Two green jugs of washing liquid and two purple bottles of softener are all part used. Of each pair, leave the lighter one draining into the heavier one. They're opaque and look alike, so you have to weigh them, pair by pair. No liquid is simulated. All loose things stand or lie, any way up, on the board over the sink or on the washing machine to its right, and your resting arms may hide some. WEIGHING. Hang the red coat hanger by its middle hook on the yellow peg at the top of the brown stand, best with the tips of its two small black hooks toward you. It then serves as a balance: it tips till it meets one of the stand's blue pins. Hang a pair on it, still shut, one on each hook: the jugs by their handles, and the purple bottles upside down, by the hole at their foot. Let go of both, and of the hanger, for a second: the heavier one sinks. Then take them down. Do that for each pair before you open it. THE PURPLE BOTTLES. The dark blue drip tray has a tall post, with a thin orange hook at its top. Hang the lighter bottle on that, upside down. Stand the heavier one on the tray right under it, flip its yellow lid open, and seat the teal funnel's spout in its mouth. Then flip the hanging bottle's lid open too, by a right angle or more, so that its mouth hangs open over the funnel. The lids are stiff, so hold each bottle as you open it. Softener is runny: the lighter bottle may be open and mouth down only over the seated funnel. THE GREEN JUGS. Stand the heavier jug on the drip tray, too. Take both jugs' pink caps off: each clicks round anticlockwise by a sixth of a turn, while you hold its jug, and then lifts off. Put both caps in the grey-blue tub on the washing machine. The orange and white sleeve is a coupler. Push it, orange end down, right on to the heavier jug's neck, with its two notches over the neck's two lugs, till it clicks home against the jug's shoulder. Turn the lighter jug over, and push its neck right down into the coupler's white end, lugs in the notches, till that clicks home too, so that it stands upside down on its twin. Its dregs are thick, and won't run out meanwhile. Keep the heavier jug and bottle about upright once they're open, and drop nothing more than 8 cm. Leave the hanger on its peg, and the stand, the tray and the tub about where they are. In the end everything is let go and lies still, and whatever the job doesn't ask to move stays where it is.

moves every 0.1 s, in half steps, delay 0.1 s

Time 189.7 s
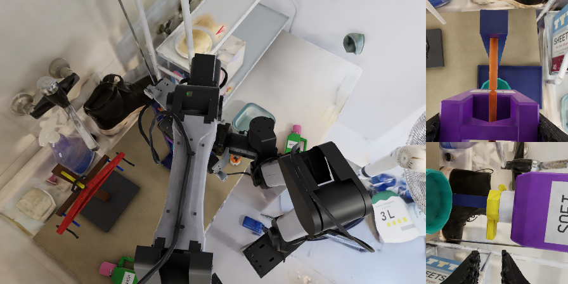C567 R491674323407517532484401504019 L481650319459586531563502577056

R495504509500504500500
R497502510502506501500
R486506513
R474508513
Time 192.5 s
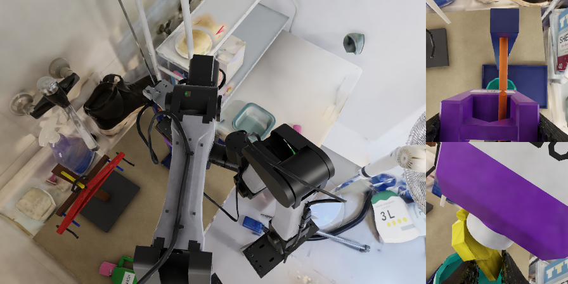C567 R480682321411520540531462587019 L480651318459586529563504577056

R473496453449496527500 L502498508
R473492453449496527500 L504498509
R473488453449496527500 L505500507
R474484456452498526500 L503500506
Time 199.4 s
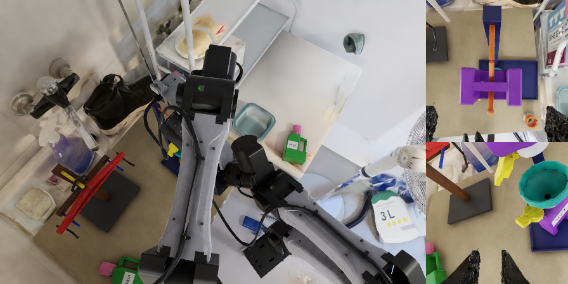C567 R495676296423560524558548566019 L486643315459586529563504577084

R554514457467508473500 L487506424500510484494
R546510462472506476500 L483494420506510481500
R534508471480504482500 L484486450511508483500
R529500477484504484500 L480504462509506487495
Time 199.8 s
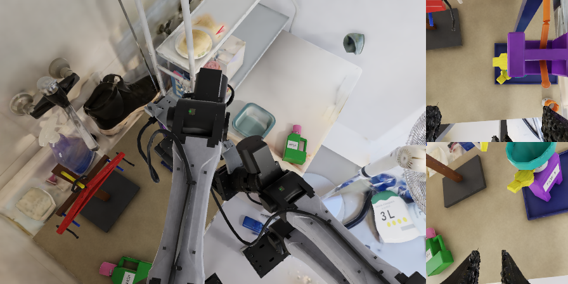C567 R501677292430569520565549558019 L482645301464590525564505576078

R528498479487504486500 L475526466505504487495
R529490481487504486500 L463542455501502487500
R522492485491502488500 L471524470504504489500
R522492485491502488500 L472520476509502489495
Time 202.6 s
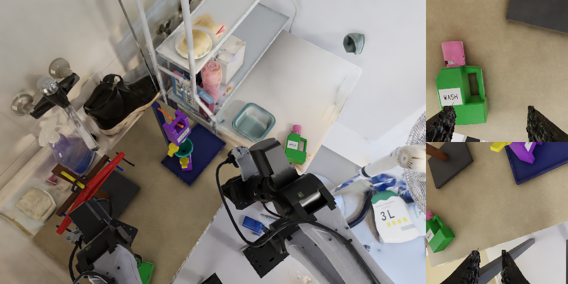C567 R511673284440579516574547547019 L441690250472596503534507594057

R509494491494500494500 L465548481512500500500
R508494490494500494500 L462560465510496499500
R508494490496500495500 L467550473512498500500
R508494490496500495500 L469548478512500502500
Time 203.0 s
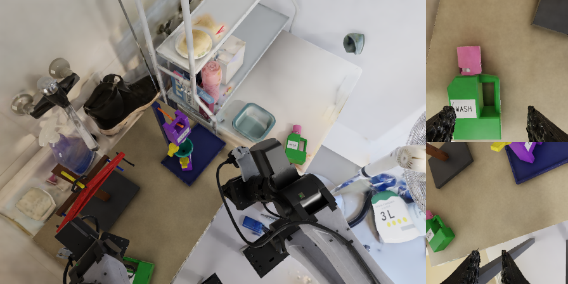C567 R511673284441579516575547547019 L436699242474596500527507596057

R507496492496500495500 L467546482514500503500
R506500494496498495500 L469550478514500503500
R503500495 L471544482514500503500
L475532491513504505500
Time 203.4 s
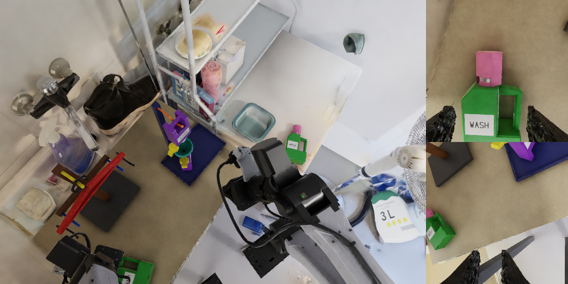C567 R512672283442580515575546547019 L432706236475597500522506597057

L480528503513506505500
L488528509511506504500
L493528512511506501500
L496526511511506501500
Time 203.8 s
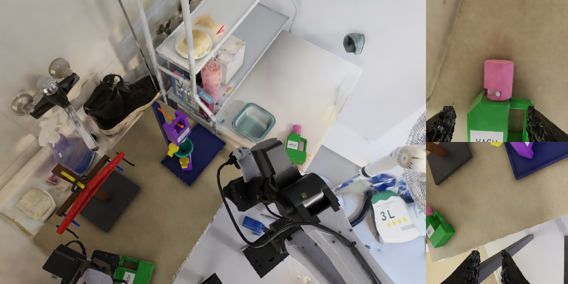C567 R512672283442580515575546547019 L430710234475597500521505598057

L494524511510506503500
L495522509510506503500
L495524509510506503500
L498520508511504501500
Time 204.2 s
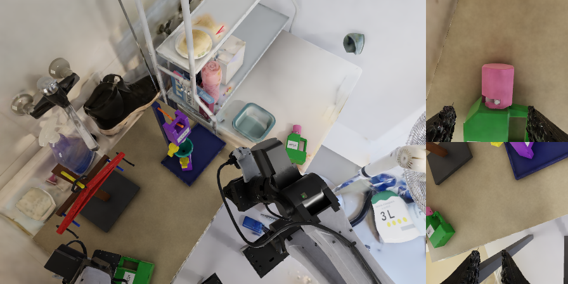C567 R512672283442580515575546547019 L429712235476597500522505597057

L500514509511504501500
L501508507510504503500
L502506508510506503500
L502506508511506501500
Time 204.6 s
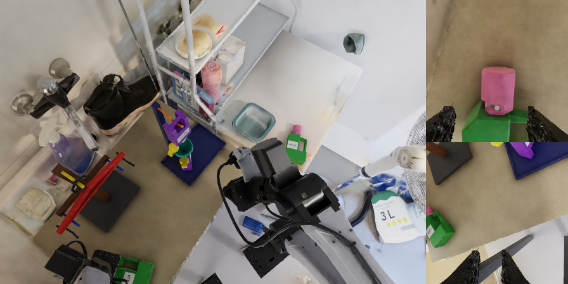C567 R512672283442580515575546547019 L428714235475597500522505597057

L505506507511506501500
L502504508508504502500
L501500507505504503500
L496498507
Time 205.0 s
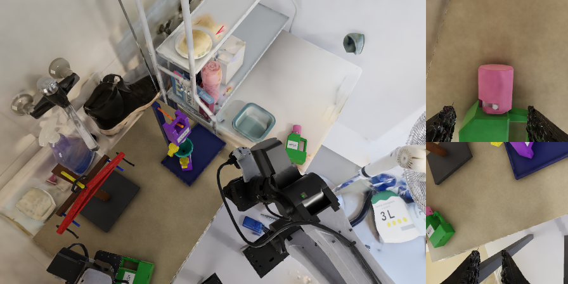C567 R512672283442580515575546547019 L429715235476597504523502597056

L495496504
L497496501
hold
hold
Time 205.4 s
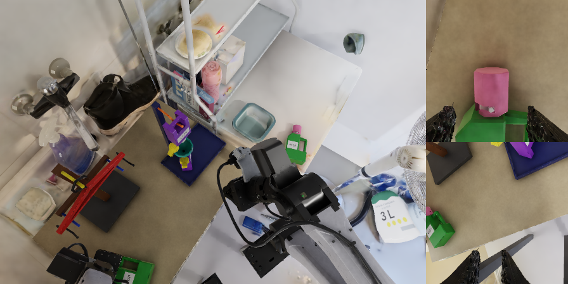C567 R512672283442580515575546547019 L429715236475597505524501597056

R498496499511490506509 L484512505502498505500
R496492495524478511509 L467526509506498510500
R494486490533466514515 L470546509503498506500
R490486481536460518511 L483560502500498500500
R489490474536456518516 L493554501499500497500
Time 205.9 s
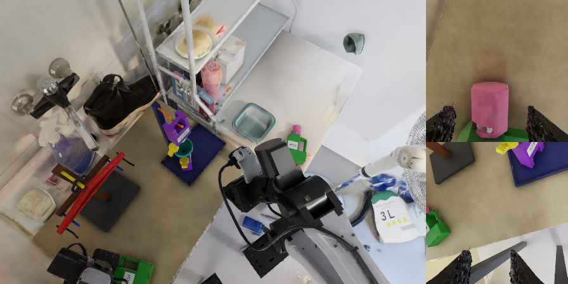C567 R513669283438576520569540561037 L426720237473596506524501597056

R487492470534454517510 L496544498499500497500
R484488466534454517515 L496528498
R485488462532454517510 L498516499
R485488457532454517515 L501510498
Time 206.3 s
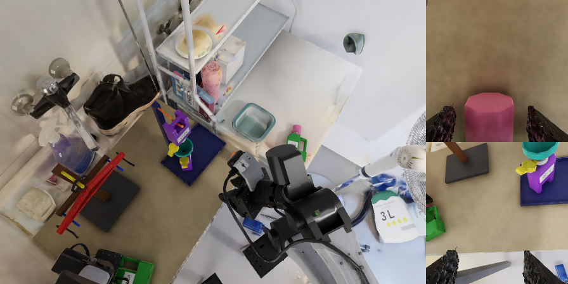C567 R511665282429567523553529580057 L425724237474596506524501597056

R486490456530454516510 L504510497
R484494450530454516516 L506510497497500496460
R484494450530454516511 L506510497498500495460
R484494450530454516515 L522514489495500488463
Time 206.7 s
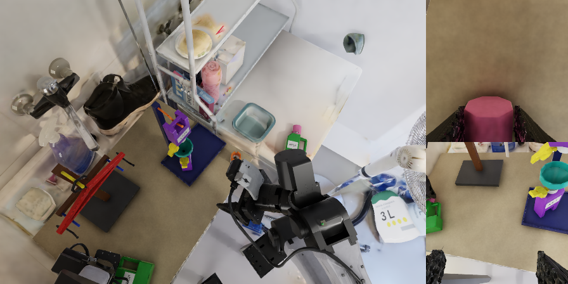C567 R510661278421558521535513593076 L425725237473596506524500597032

R486494451528454515510 L537518482492500482469
R484494450527456517513 L541488488495498479469
R485492448527456517508 L540458497502498480469
R488494452519464515505 L542452498503498479490
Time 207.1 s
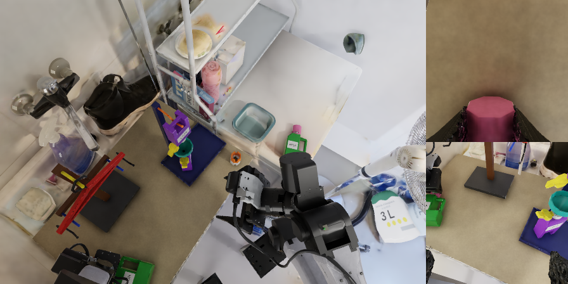C567 R509658276416552517519498598091 L426724237475597506524500597032

R489492450519464515500 L543434512513496477490
R488484448522462519500 L547428522520492472490
R488478443525460521500 L560430533525490463490
R487472440529458523500 L569436540528488458490
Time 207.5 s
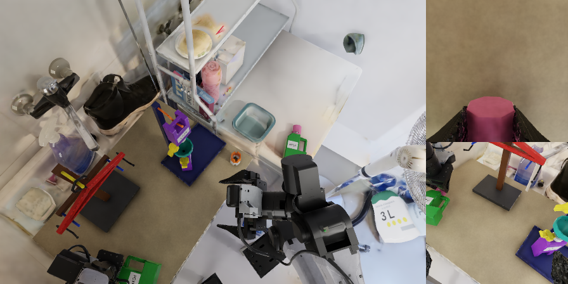C567 R507656271411545510502482598093 L432716239486598513523490597032

R487470440531456522500 L581452544527490451490
R488468443533456523500 L591462546527492446490
R489470450533458523500 L594464549526494444490
R488476455533458523500 L593462551525494443490
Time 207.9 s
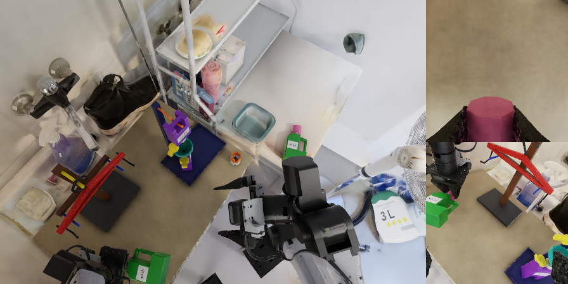C567 R506653267408539503488464593093 L441713243503597523517476596032

R487488470530462521500 L595460552522496439490
R487494482529466518500 L597460551521496436490
R487506482517472511500 L599454548519494433490
R488516480506478506500 L597446547520494431490
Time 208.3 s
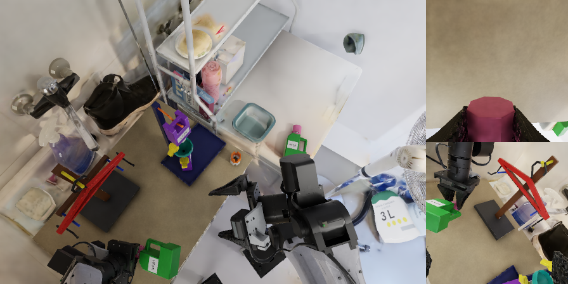C567 R505651265406535496477447582093 L451710249524591534510463592032

R487522479499482502500 L590436548520494431490
R488528484495488497500 L589432547520492431490
R491530488493494496500 L587430546519494433490
R491530491491496495500 L586430543517494432490
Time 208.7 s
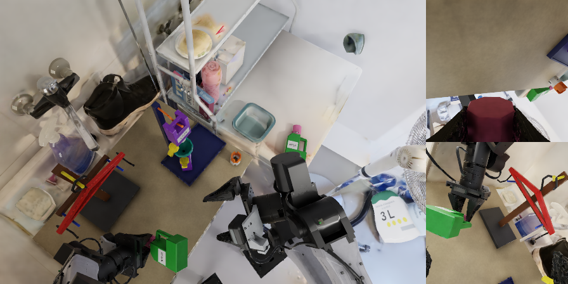C567 R503653263407535487468442575093 L462705256547576544498451587032

R493530492489498494500 L584428542514494433490
R493528492489498494500 L583426544514494433490
R493526492491498495500 L579424543513496434490
R496524491490500497500 L569426540511496438490
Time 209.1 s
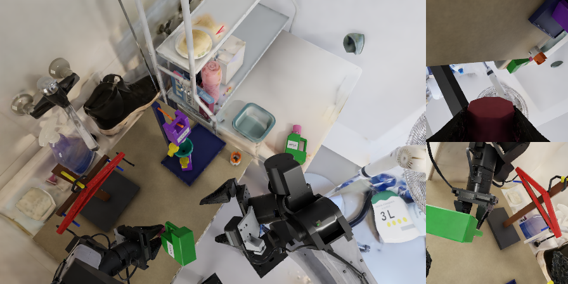C567 R501655262408537485465443574093 L470701261562562549488446583032

R498522492490500497500 L559430535510494444490
R498520495490502497500 L548434529508494452490
R499518493489500499500 L541438525505496457490
R499518493489500499500 L536444522503496461490
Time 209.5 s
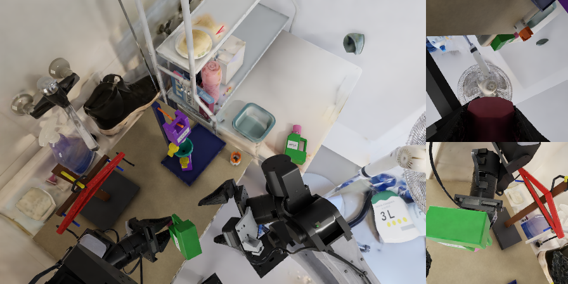C567 R501656262409538485464443574093 L477696266572546553478443579032

R501518494489500499500 L531446519501496464490
R502516492489500499500 L529448518500496466490
R502512492491500500500 L527450517498496467490
R501506494 L526452514498496467490
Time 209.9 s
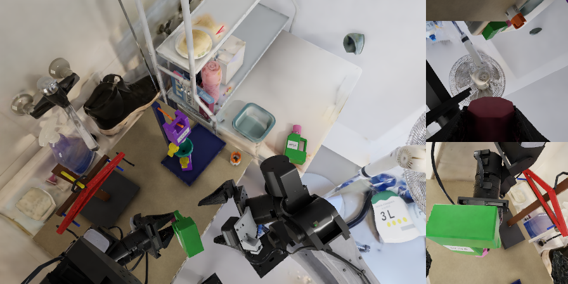C567 R501658262409538484464445576093 L480693268575539554475442578032

R501502494 L523456513497496469490
R500498496 L518458510495496472490
R500496496 L514462508496498475490
R500498496 L513464505495498477490
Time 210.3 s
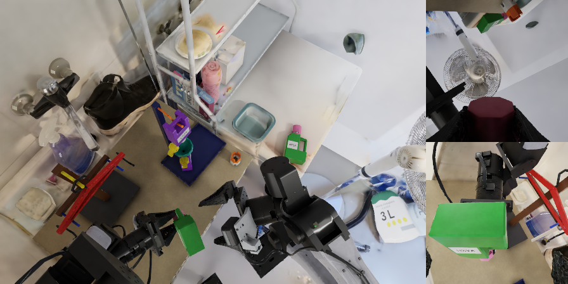C567 R501658262409538484465447577093 L481692270576535554472442577032

R500498496 L514466503494498478490
L514466503494498478490
L513470501493498480490
L512476500493498484490
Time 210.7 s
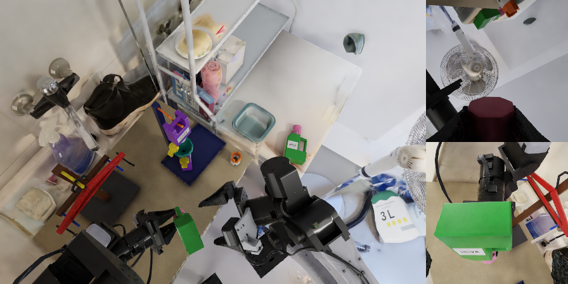C567 R501658261409537484464447577093 L481690271577532555470443576032

L512482495492498486490
L510488494492500489490
L506492494492500493490
L502496496
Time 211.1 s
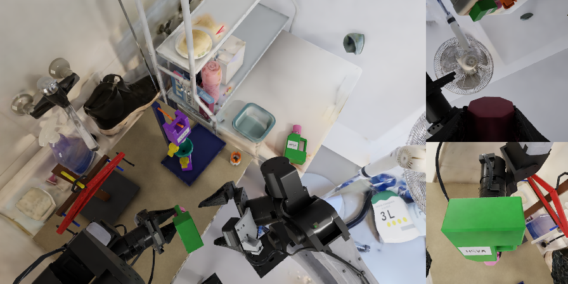C567 R501658261409537483464447577093 L483688271579528555466446577032

L501500498
hold
hold
hold
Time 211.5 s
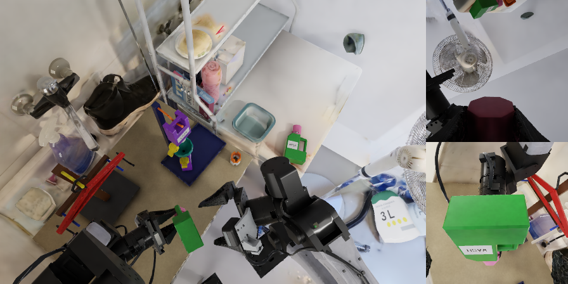C567 R501658261409537483464447577093 L483687270579528555465448578032

R483504502507504499500
R467506502514508499500
R467504509516512500500
R465498531513520501500
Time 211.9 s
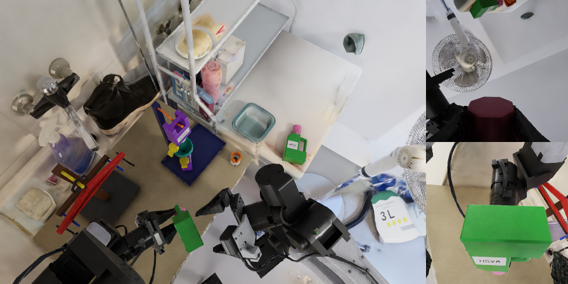C567 R499660255411539476457446572093 L483687270579528555464448578032

R465496542510526503500
R465496531510518503500
R469496524509514505500
R474494522507512504500
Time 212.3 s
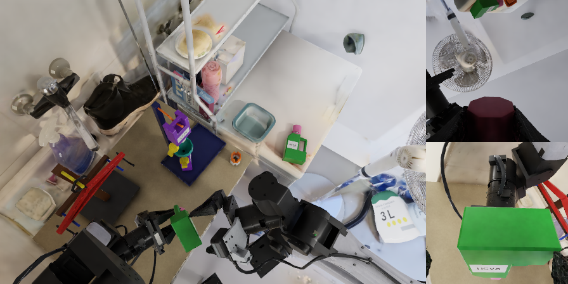C567 R496661257410539482461445574093 L483687270579528554465449578032

R476498519505508503500
R475502512504504502500
R476506507
R477508505504502500500
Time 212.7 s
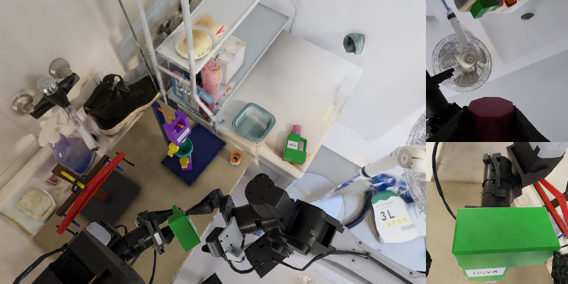C567 R493661258409539484463444574093 L483688271579528555464449578032

R481506505
R486504508
R490504510
R490504510
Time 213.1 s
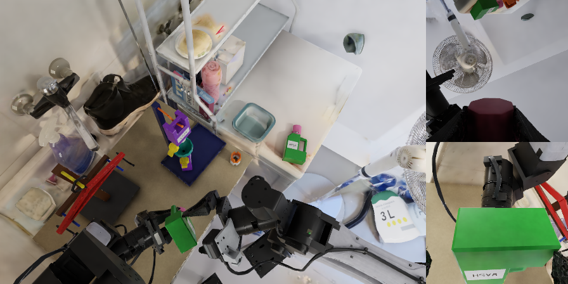C567 R492662257409539483462444574093 L483688271579529555465448578032

R490504510503504499460
R490504510503504499460
R494506506501502498460
R495498509504502502460
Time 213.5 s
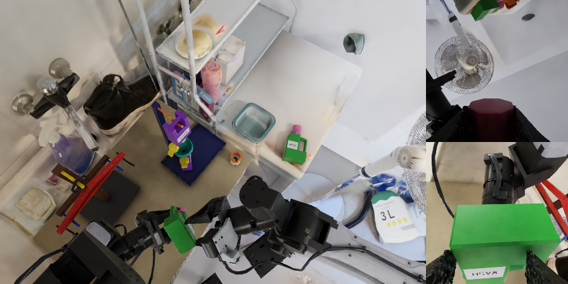C567 R492663257410540483461445574046 L483688271579530554466447578032

R494494511505504503460
R494490515507506504473 L505502496
R491486520511508506489 L507504492
R491482525511510509500 L508504490
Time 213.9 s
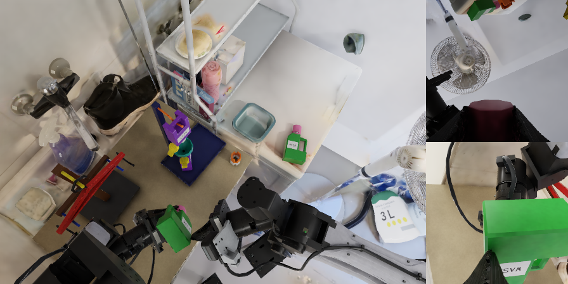C567 R492664255411541479459448575000 L482687271578529555465447577032

R492484518510508508500 L506502494
R495486513506504506500 L506500494
R498490508505504503500 L505500496
R500494504 L504498497
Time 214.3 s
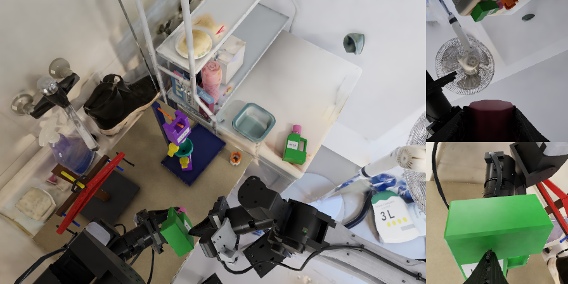C567 R491663258410540485463444574000 L482688271579530554467446578032

R500494500
R501494498
R501492498
R501492498
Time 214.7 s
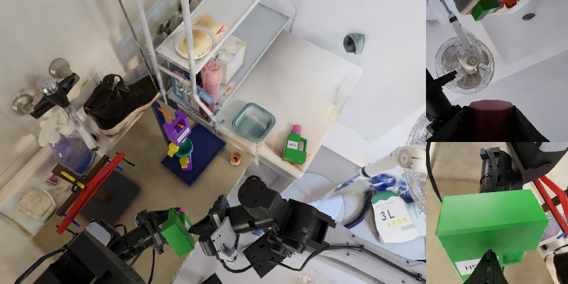C567 R491663258410540486464444574000 L483688270579530554467447578032

R501492498
R500492496
R500494496
R501494498
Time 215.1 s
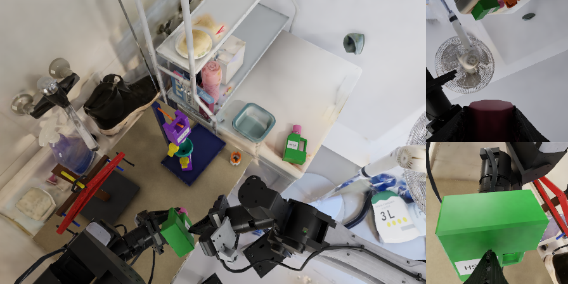C567 R491663259409540486464443574000 L483688270579529554466447578032

hold
hold
hold
R502502496
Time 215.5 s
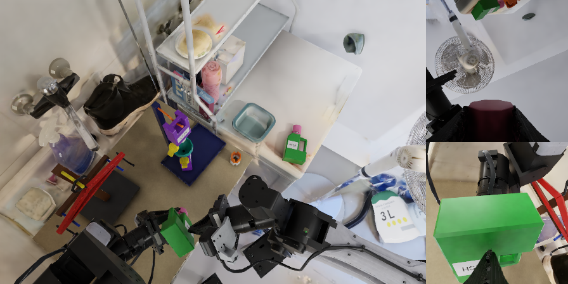C567 R491662259409539486464443574000 L483688270579529554466447578032

R501504498
R501504498
R501504498
R501504498
R501504498
R501504498
R501504498
R501504498
R501504498
hold
R501502498500498500540
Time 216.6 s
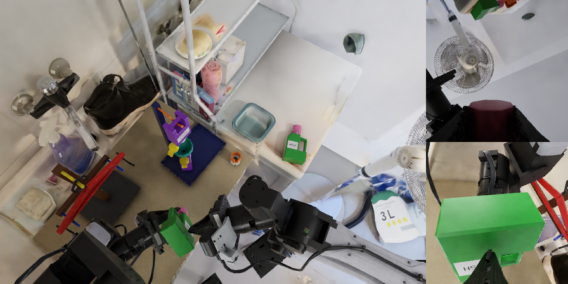C567 R491662258409539486464443574000 L483687270579529554466447578032

R501502498500498500540
R501502498500498500540
R500502500497498501540
R500502500498500499540
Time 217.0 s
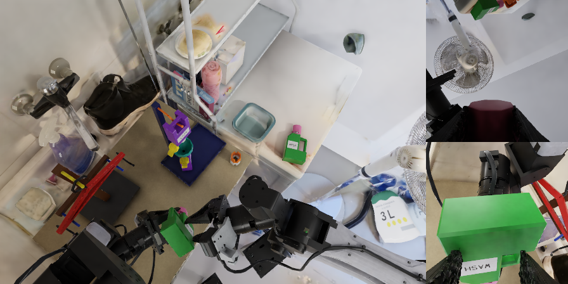C567 R491662258409539485463443574065 L483687270579529554466447578032

R499502497498500499529
R500502500500500500512
R499502502500500500505
hold
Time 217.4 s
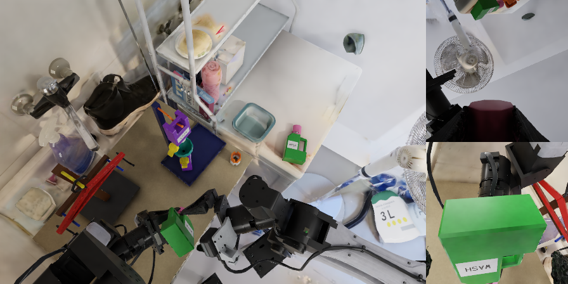C567 R491662258409539485463443574093 L483687270579529554466447578032

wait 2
R507512488498494495500
R514524475496486491500
R536508484499488493500
R553492495500492496500
R548482499
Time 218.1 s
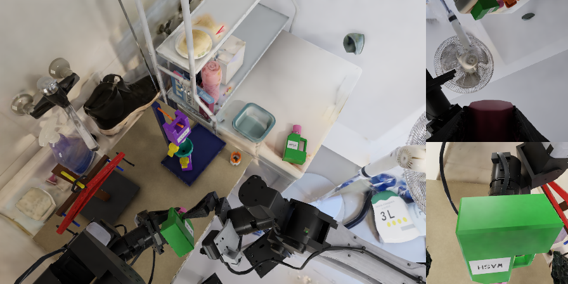C567 R495664258411542483460445573093 L483687270579529554466447578032

R551462507501500503500
R555458517498506504500
R542468512496504503500
R519490474495488502500
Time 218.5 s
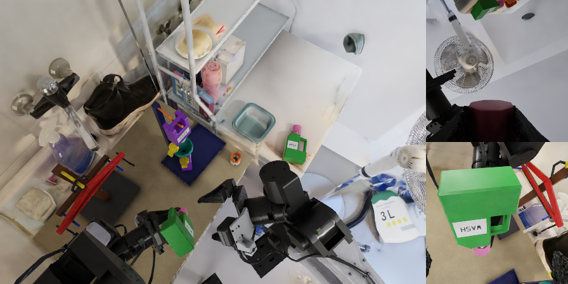C567 R502657268409541498472442576093 L483687270579529554466447578032

R501508441492474502500
R498506453494480503500
R499510472493490501500
R501510487491496500500
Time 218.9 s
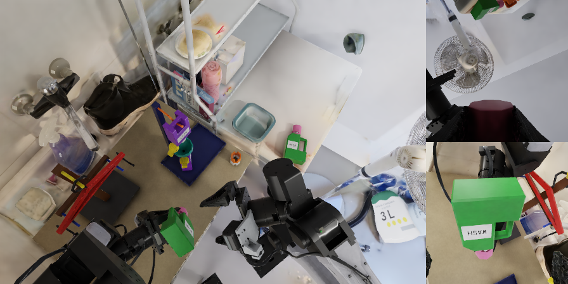C567 R502657261409540487463442572093 L483687270579529554466447578032

R501506489493500501500
R501506494
R501506494
R501506494
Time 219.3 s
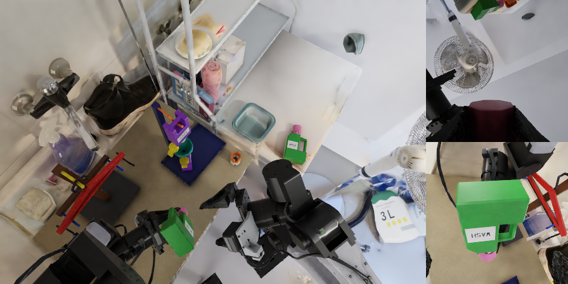C567 R502658261409540486463443573093 L483687270579529554466447578032

R500504496
hold
hold
hold
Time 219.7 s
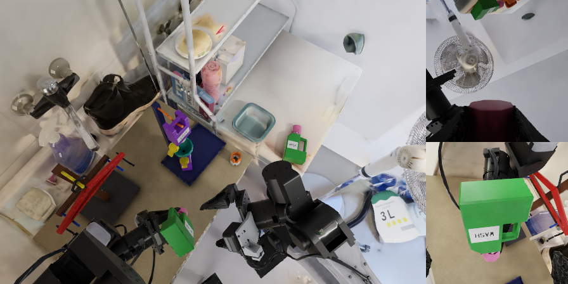C567 R502658260410540486464444575093 L483687270579529554466447578032

hold
hold
R481498501507502483500
R464496503515506469500
R449490502520504461500
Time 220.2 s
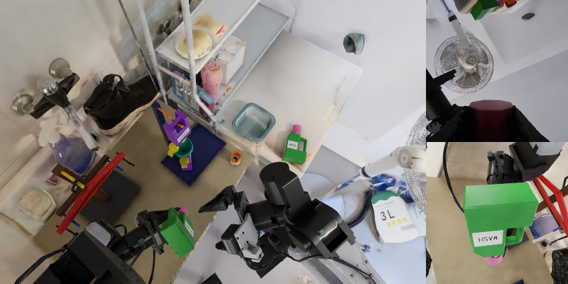C567 R501659254414545477453446570093 L483687270579529554466447578032

R439476523524516461500
R451478544522526473500
R468482549520528488500
R486486547516526500500
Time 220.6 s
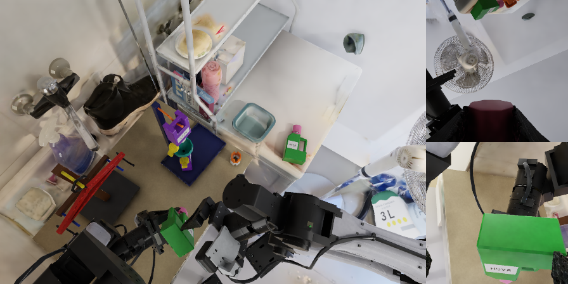C567 R494659252424562478442452565093 L483687270579529554466447578032

R490482538512518502500
R490478531511514506500
R485472531511514509500
R484470530510514510500
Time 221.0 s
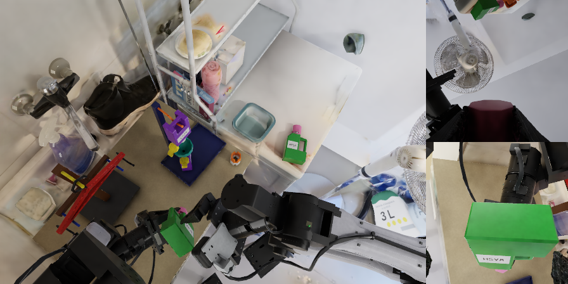C567 R494658255424562483444451567093 L483687270579529554466447578032

R475488520507510508500
R469504510504506505500
R470514504
R472526501
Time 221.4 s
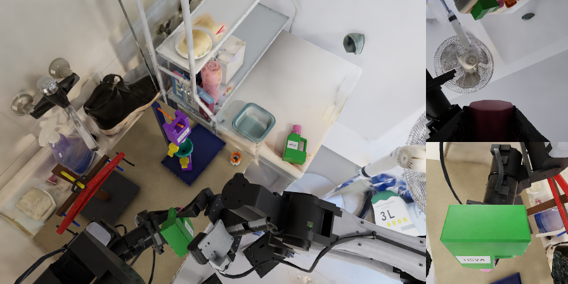C567 R490655256420559487450446567093 L483687270579529554466447578032

R477532504
R479528505
R479526505502502496500
R482524504
